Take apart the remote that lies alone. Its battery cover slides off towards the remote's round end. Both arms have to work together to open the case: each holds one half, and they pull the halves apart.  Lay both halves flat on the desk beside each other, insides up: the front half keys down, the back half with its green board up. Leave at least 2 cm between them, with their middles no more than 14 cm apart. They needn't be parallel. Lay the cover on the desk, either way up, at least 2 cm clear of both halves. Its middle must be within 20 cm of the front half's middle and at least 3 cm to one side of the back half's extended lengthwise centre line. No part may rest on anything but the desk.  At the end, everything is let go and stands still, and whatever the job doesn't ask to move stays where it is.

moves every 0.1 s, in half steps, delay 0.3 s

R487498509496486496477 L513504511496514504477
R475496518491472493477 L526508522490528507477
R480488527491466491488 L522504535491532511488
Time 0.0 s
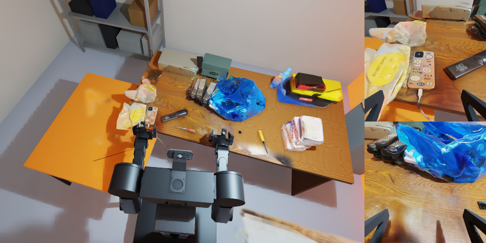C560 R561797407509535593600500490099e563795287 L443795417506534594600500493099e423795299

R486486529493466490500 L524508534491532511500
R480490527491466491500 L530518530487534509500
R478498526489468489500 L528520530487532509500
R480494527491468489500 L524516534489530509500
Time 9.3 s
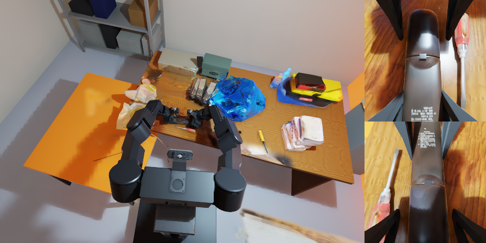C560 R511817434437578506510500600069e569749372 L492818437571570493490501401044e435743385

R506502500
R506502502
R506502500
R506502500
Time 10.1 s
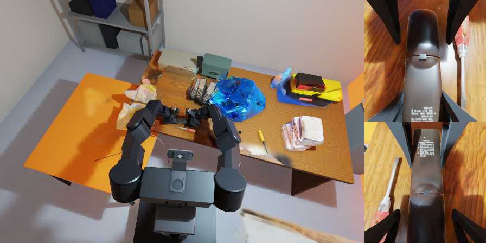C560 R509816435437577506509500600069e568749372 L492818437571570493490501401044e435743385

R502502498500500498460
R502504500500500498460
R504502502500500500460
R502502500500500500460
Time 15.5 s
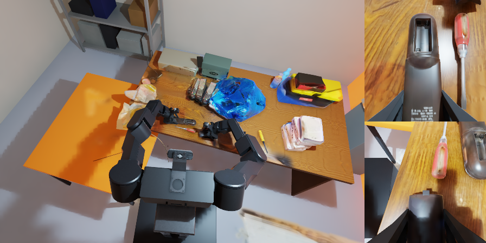C560 R535817411431572504506500600043e599754350 L492818437571570493490501401044e436742386

R506508500
R504506500
R504504500
hold
hold
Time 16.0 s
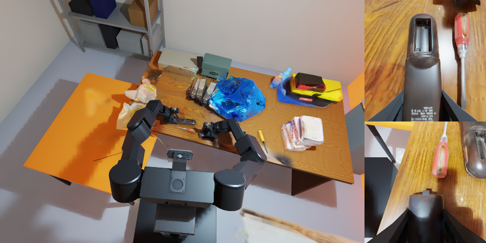C560 R535817411431573504507500600043e599754350 L492818437571570493490501401044e436742386

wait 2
R500500500500500500525 L500498500500500500514
R500500500500500500525 L500498500500500500514
R496472506500500502523 L502488500500500500513
R493444511500500504505 L504478498
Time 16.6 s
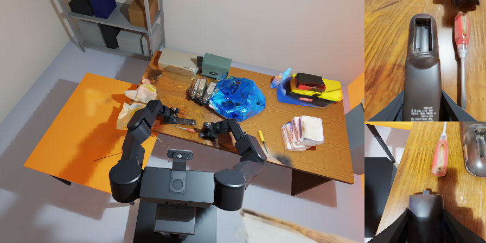C560 R535817411431573504507500600044e599754350 L492818437571570493490501401044e435743385

R474444536505500508500 L508468499502502494507
R454448561509500513500 L518462499503502492507
R450464556505500514500 L528460502503504490500
R437482550503500514500 L538466501503504488500
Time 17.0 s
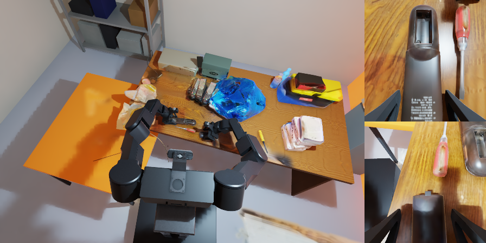C560 R536813412431572504508502600066e598753351 L488818437567573493491499400059e432743385

R442492556501502514500 L536476503504504496500
R440490564501502516500e434474565 L544474503503504492500
R434492567503502516500 L564472500503504490500
R442502558501500510500 L578472497503504492500
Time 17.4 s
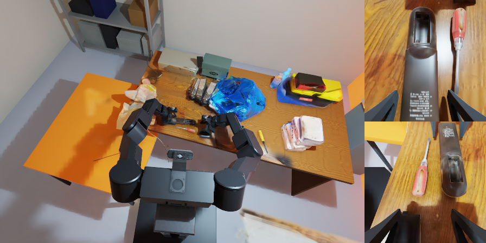C560 R528809423425566507509500600066e591750359 L488816437567574494492499400063e430744384

R455506539497502508500 L576472495503504490500
R469514522 L574478493503504488500
R483520509 L566484495503504490500
R484522501 L566484493501504492500
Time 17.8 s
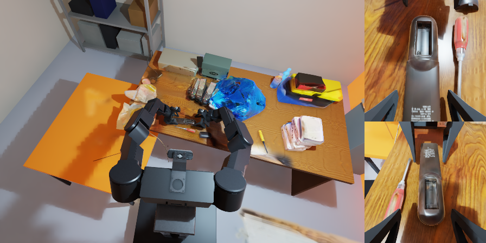C560 R518809433419558508510500599066e580746369 L495815436567574493492499400063e433745384

R476512502 L554484494500502494500
R474506502 L542486499502502494500
R476508504 L536486502501500492500
R480506505 L536488500
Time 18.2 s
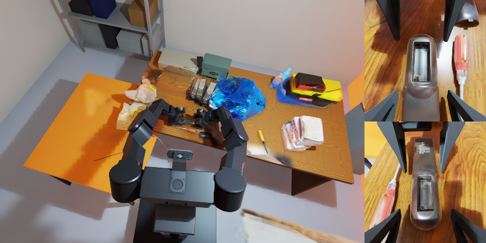C560 R519814434419559509512501599066e575745372 L503815435568573493490500400063e437746384

R480504505 L538486499502502494500e521488507
R480504503 L532488500502502494500
R478504504 L520494501
R478500504 L521486507
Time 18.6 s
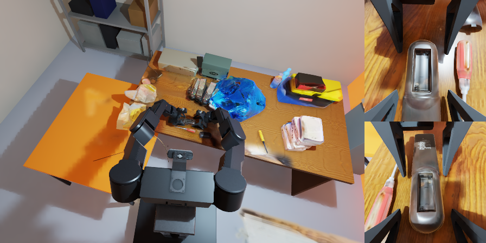C560 R518817434419558509512501599066e571744373 L505816435570571494492499400063e439746384

R478498504 L523480506
R480498501 L524478504504504496500
R480498501 L524478504504504496500
R480498499 L524478504504504496500
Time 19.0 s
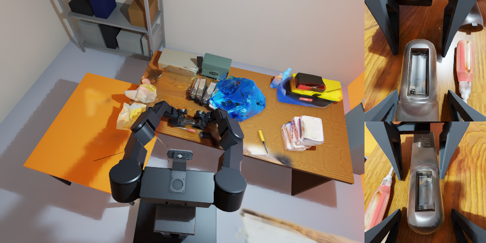C560 R518818434419558509512501599066e569744374 L505818435569572493492499400063e440745384

R480498499 L526478504504504496500
R482496499 L520482505
R486496499 L514486503
R494498500 L504494502
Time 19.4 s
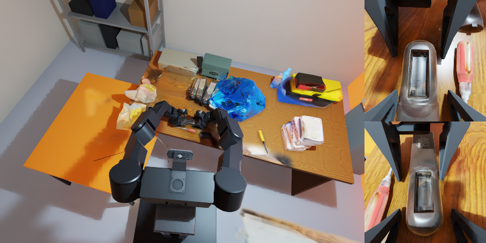C560 R518818435419558509511501599066e568744375 L506817435570571493491499400063e441745385

L504496500
L502496500
hold
hold
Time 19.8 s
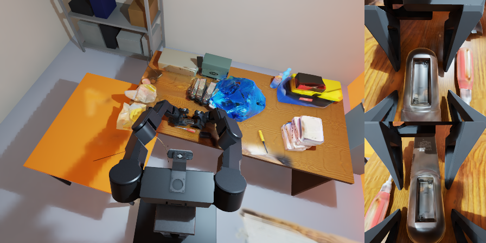C560 R516818434419558508511501599066e567744375 L508816435570571493490500400063e442744385

hold
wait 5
R500500500502498500490 L500502502500498500479
R500502500502498500490 L500502504500498500479
R498502500500500500495 L500506502498500500489
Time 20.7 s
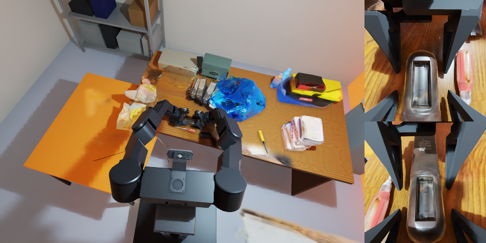C560 R516818435419558508511501599066e567744375 L508815435570571493490501401063e442744385

L494516500
L492518503
L494512502
R500500500500500500460 L492510503500498504460
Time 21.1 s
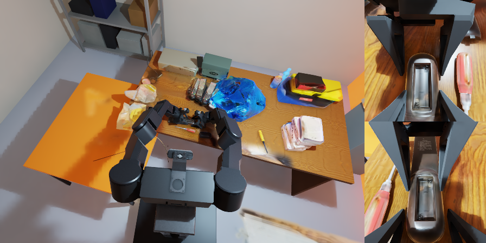C560 R516818435419558508510500599056e567744375 L509816435572569493490500401040e443744385

R500500500500500500460 L494508502500498504460
R500500500500500500460 L494506500500500502461
R500500500500500500460 L494506500500500504461
R500502500500500500460 L494508498500500504461
